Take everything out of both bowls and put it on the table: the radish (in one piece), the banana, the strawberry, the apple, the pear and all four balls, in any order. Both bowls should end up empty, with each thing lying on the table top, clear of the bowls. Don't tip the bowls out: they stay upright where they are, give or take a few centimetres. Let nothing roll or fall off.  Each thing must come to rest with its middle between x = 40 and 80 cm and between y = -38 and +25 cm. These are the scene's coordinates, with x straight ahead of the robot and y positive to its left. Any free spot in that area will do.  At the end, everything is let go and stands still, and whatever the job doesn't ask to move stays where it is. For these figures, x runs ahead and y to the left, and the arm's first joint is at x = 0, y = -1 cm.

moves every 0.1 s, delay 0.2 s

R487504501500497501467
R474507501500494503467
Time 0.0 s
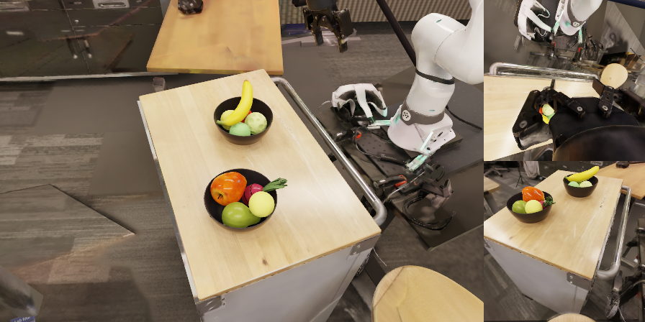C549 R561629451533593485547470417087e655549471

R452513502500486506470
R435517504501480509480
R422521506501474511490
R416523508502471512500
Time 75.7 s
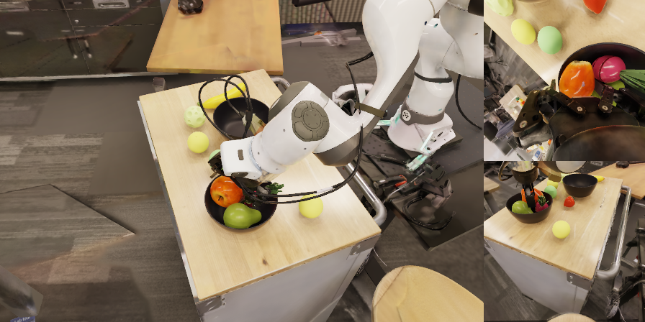C549 R491674373456586525572550453087e604567424

R502501502
R502501502500500500460
R502501502500500500460
R501500501500500500460
R500500501500500500460
R500500500500500500460
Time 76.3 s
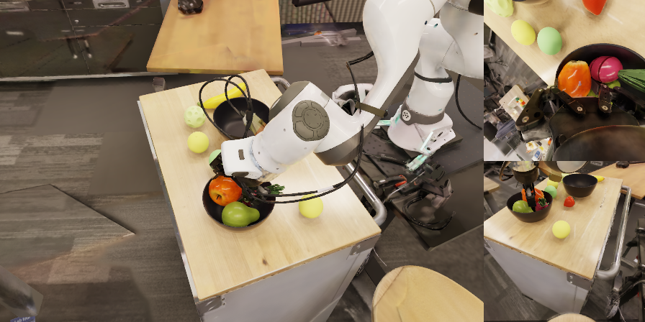C549 R492674374457587525573550453073e604567424

R500501500500500500460
R502495498500500500460
R505489497
R508477495
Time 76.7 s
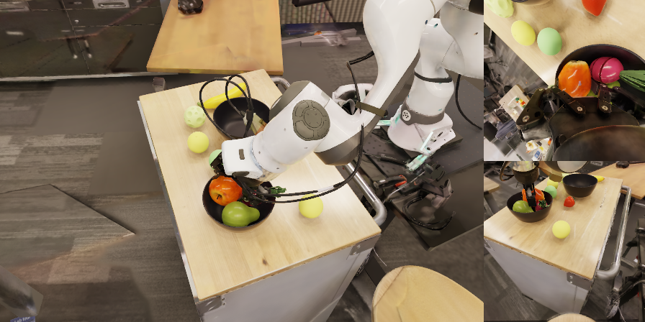C549 R492674374457587525573550453073e605567424

R511467495
R510461496
R508459498
R505471499
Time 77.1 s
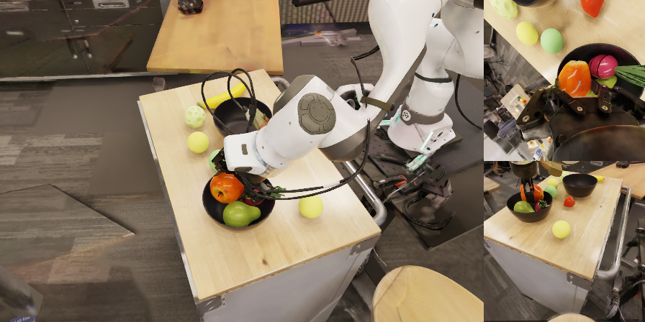C549 R493667372456586525572550452073e607565426

R502484500
R501495500
hold
R500503499
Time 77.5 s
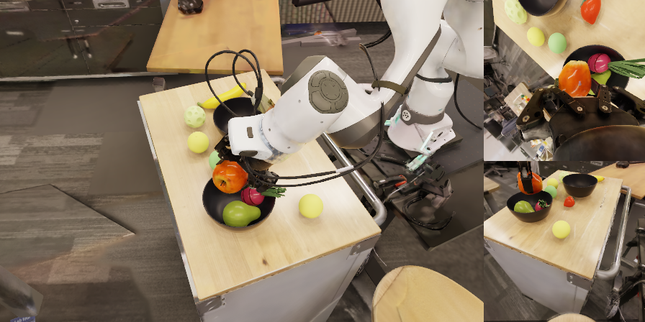C549 R495659372456586524571550451073e610562428

R499502499
R498501498
R497501498
R497501498
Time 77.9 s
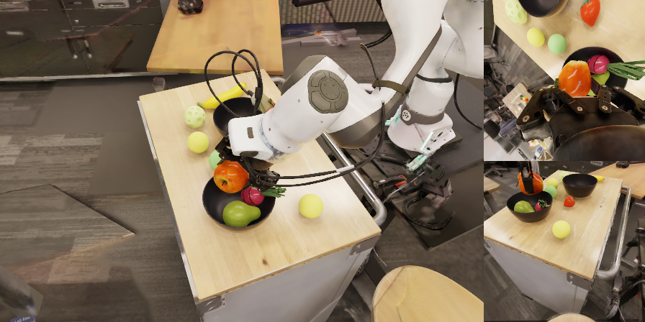C549 R495659372457587525572550452073e610562428

R497500498
R497500498
R497499498
R498500499
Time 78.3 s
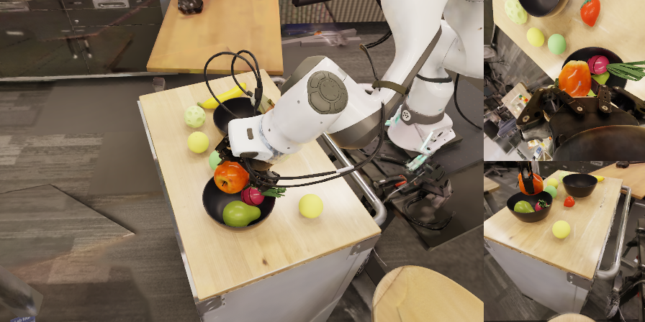C549 R495660372457587525573550453073e609562428

hold
hold
hold
hold
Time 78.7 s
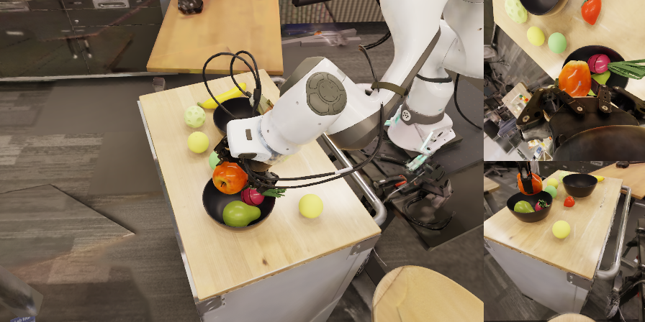C549 R495660372457587525573550453073e609562428

R513493506498500497490
R525486511496500495490
R548481520491500489490
R568477530487499484490
R583484539484499479490
R591493544482499477490
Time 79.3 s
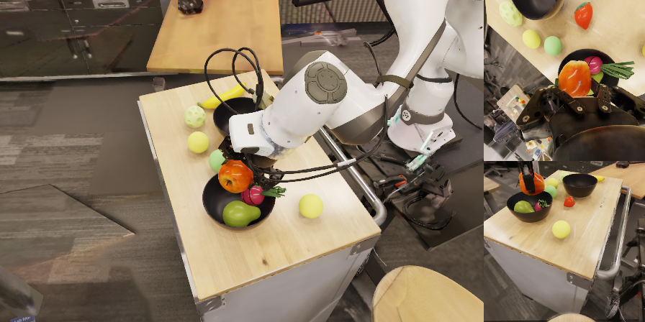C549 R502658373465592520576540449073e613559433

R581516540483499479490
R568537534484499482490
R547550524488499487490
R529556516491499492490
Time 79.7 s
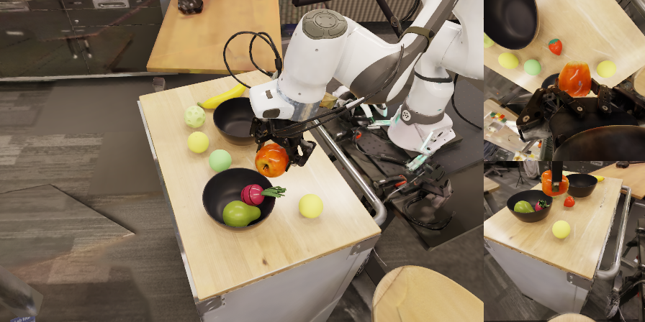C549 R526661383491600501583508445073e622552444

R514549511494500497490
R505542507496500500490
R500530505
R498521504
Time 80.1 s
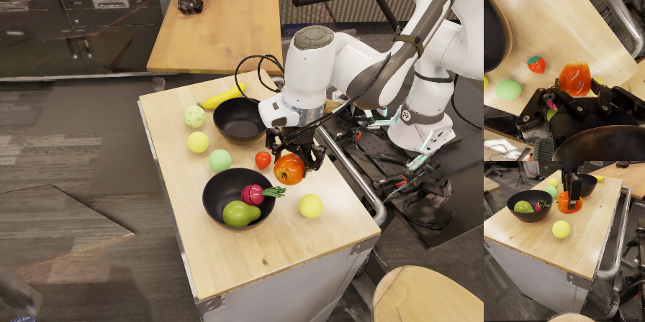C549 R532675385498600496584499446073e621552445

R498512504499501503490
R498506504499501503490
R498503505499501503490
R498501505499501503490
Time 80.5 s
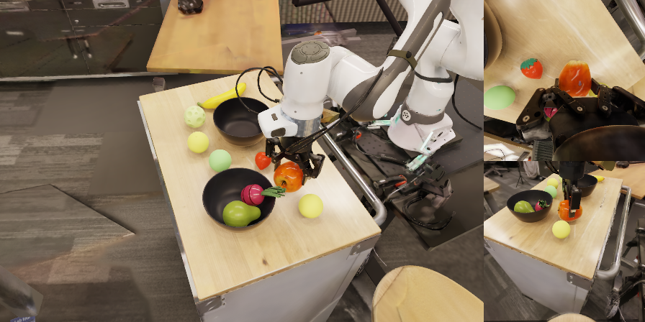C549 R532678385498600496584499446073e620553443

R499502505499501503515
R499502505499501502515
R500501505499501502515
R500500505499501501508
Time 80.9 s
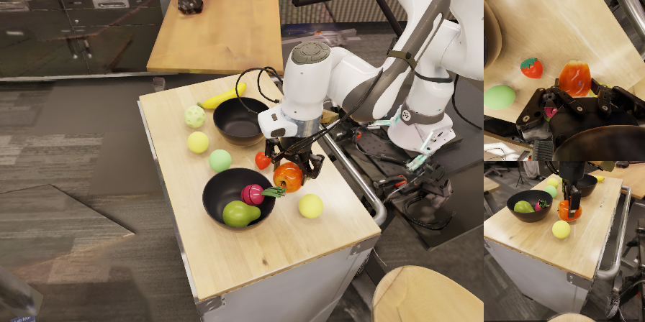C549 R532679385497600495584500445083e620553443

R501498503
R501497502
R502497501
R501497500
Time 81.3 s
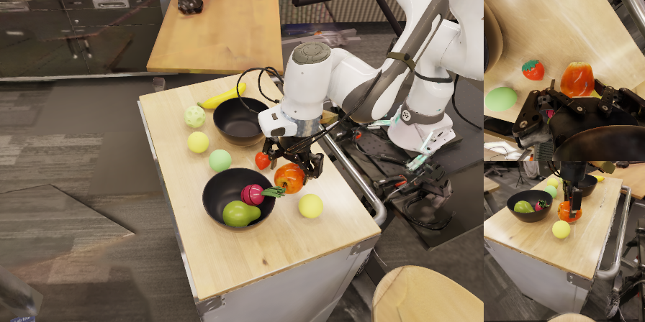C549 R532679386496600495583500445087e620553443

hold
hold
hold
hold
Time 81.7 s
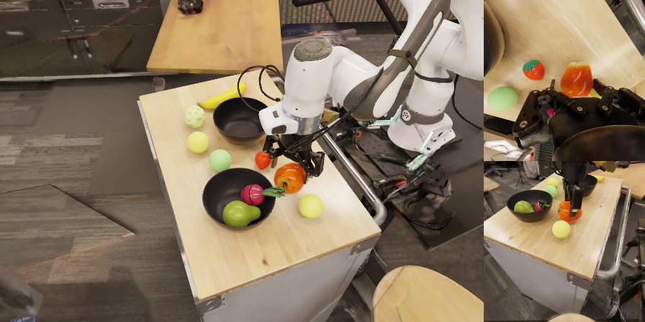C549 R532678386496600494583500445087e621552444

hold
R500489500
R500476500
R492455497499501497493
R485437494497502495493
R465439482492506488495
R449450472488508483500
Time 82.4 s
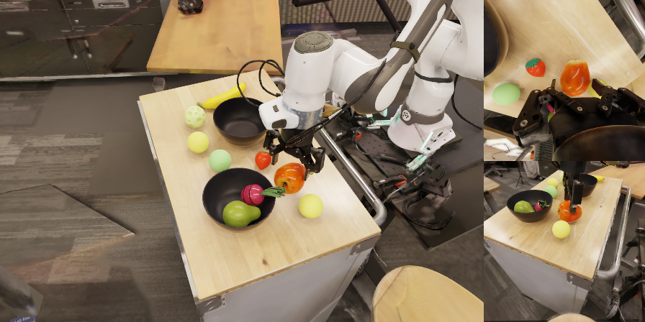C549 R530667385498600491582496443080e621552445

R433474463485510478500
R421497457485510475500
R419515455487508476500
R421525455488506478500
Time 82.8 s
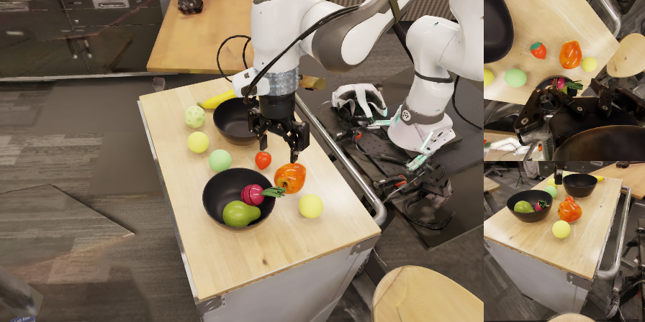C549 R518653379513596475573474437080e613556443

R433526459492504483500
R445522464494502487500
R464515474497501491500
R479507481499500494500
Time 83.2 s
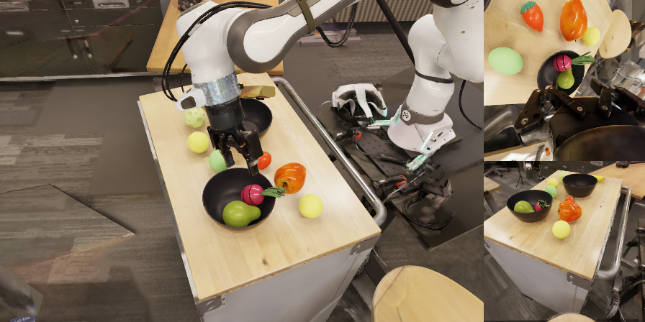C549 R498659369528588461562453437080e591572434

R489502488501501496500
R495499491501501497500
R498500493501501497500
R499502495501501497500
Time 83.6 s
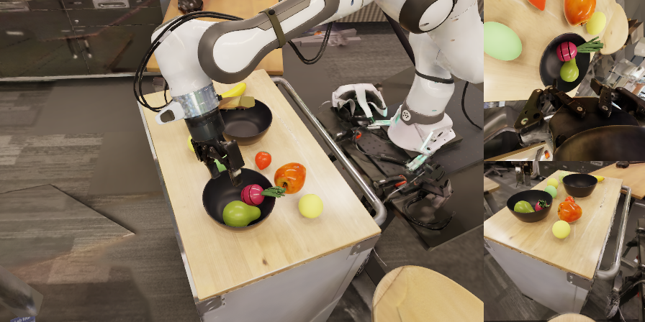C549 R494660366530587460562451438080e585580432

R498504496501501497500
R497504498
R498502499
hold
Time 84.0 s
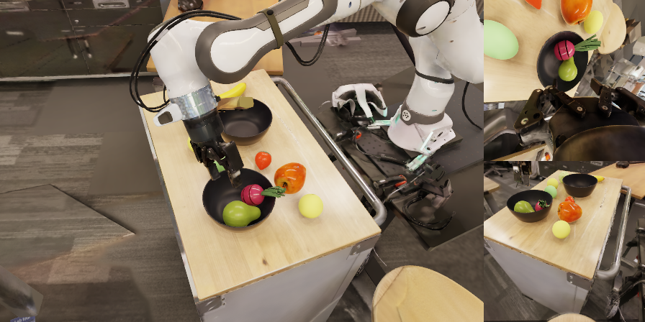C549 R494660365532586461560450437080e583582432

hold
R501498500
R501498500
hold
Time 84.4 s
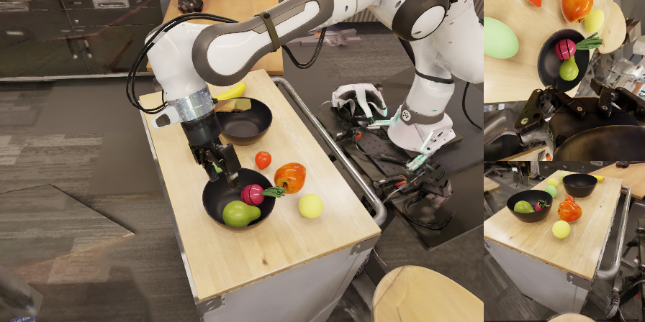C549 R493660365532586461559450437080e582583432

R502500501
R502500501
R502500501
R502500501
R502500501
R502500501
R502500501
R502500501
R502500501
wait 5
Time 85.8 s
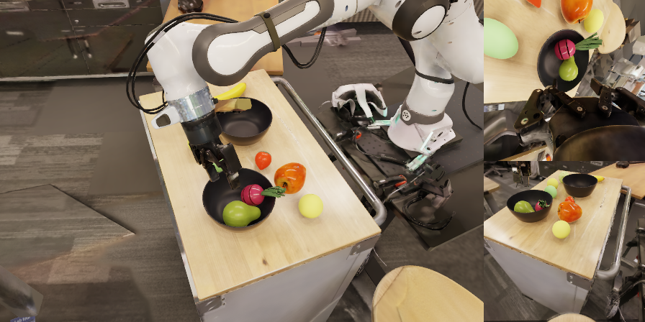C549 R494660365532586461559449437080e583583432

hold
hold
hold
hold
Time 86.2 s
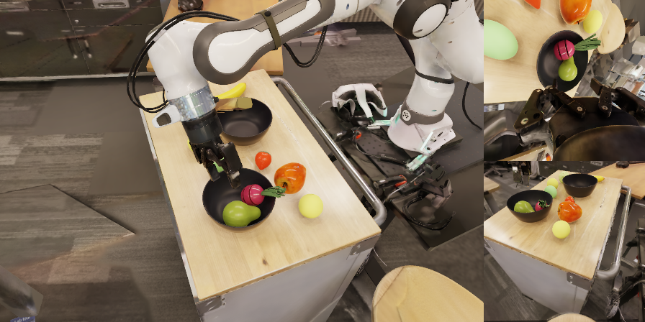C549 R494660365532586461559449437080e583582431

R504515494504504502500
R509529489507508503500
R513541485507508503500
R516545484506506502500
R514540488504504501500
R509534493503503501500
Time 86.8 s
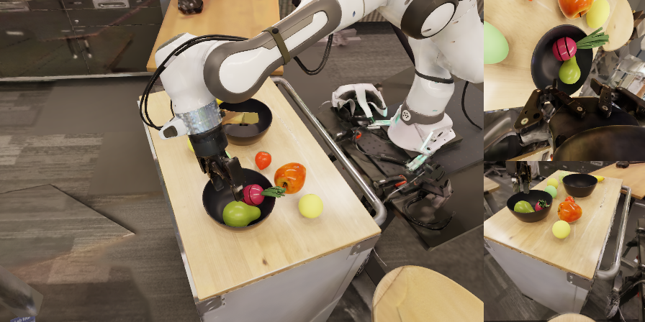C549 R498671359529589464557454432080e585581429

R504525496
R501519497
R498512497
R496507498
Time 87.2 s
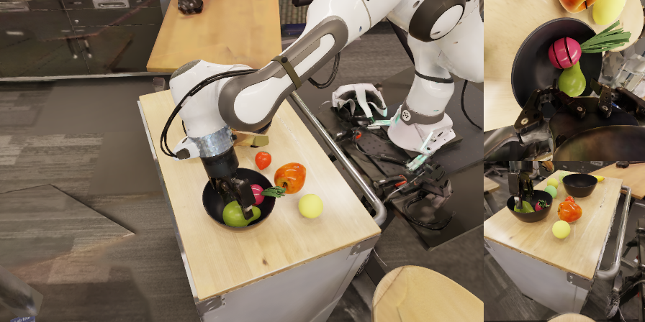C549 R501679358528589465556455430080e587581427

R495504498
R494503498
R494503498
R495503498
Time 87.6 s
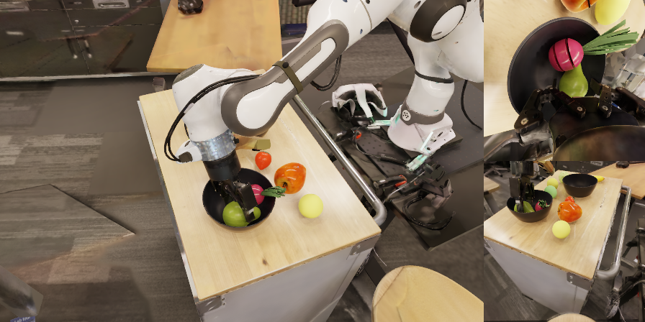C549 R501680358528590465556456430080e587581426

R496503498
R497503498
R497502498
R498501498
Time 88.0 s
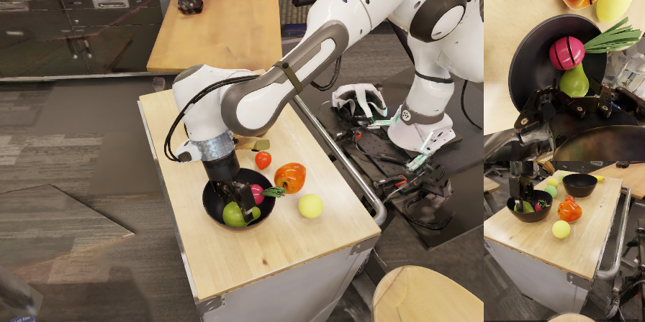C549 R501680358527590465556456429080e587581426

R498500498
R498499498
R498499498
R498499499
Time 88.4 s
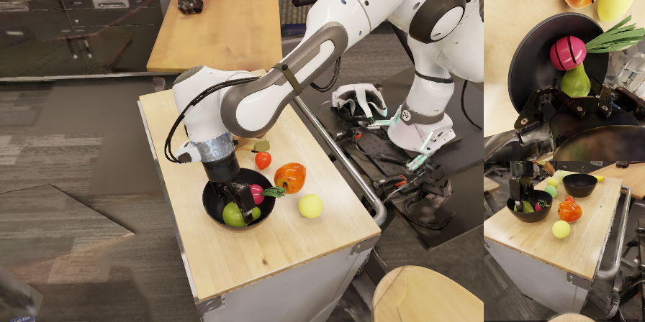C549 R501681357527590465555456429080e586581426

hold
hold
hold
hold
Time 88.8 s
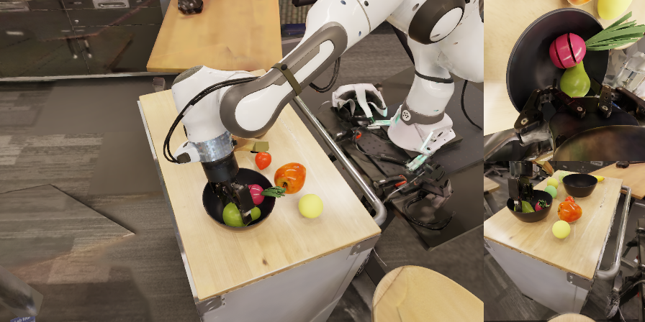C549 R500681357527590465555456429080e586582426

hold
R502500501500499499460
R502500500500499499460
R502499500500499499460
R502499500500499499460
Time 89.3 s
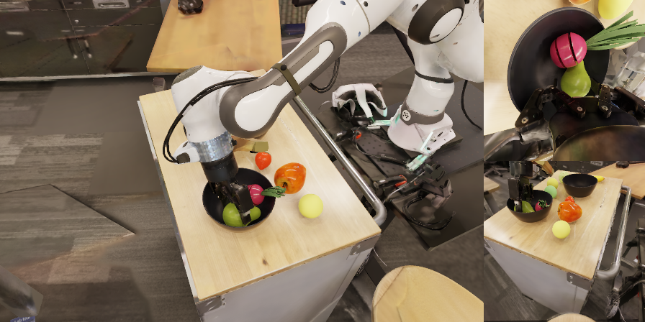C549 R500681357527590465555456429067e586582426

R501499501500499500460
R501500501500500500460
R499491503500500500460
R498483505
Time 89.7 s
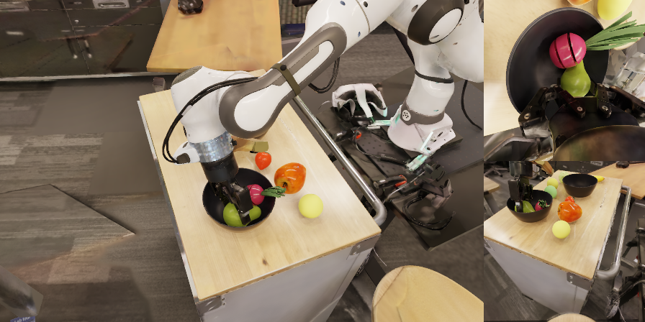C549 R500680357527590465555455430064e586582426

R498465505
R499451504
R500443504
R502441505
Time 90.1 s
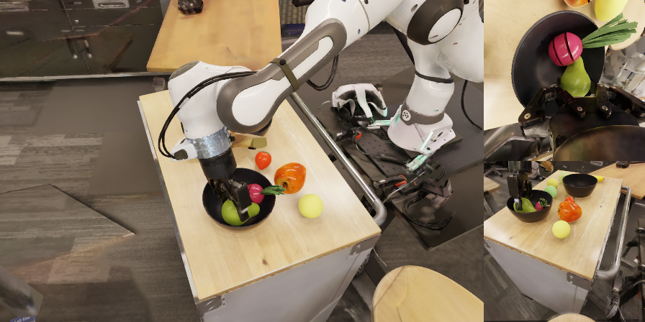C549 R499675357528589465556455430064e586581427

R503458506
R503477507
R503492507
R502500507
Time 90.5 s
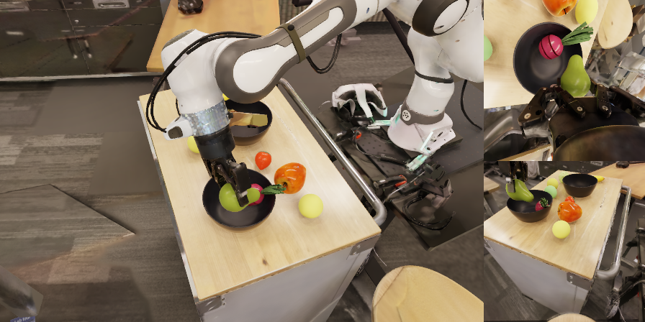C549 R499660357527589463555454430064e588578428

R502501506
R502500504
R503499502
R503498500
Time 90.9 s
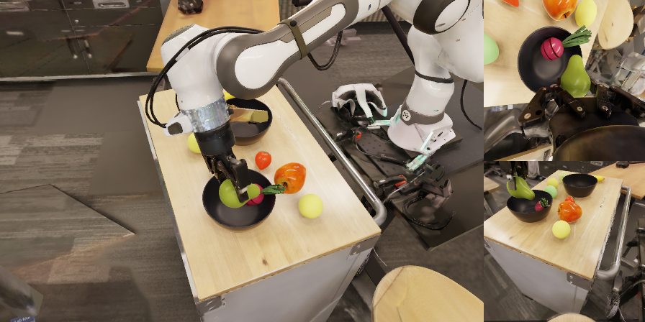C549 R499660358527590465555456429064e589578428

R503498500
R502497500
R501498500
hold
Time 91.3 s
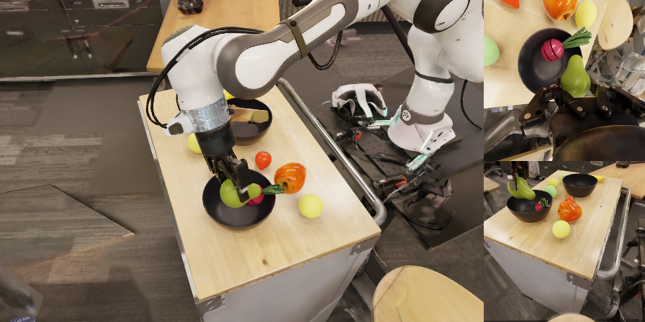C549 R500660358528589465555455430064e589577429

hold
hold
R498501499
R498501499
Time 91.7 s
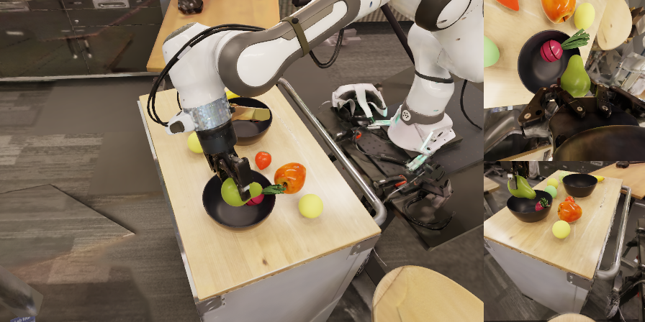C549 R500660358528589465555455430064e589577429

R498501499
R498501499
R498501499
R498501499
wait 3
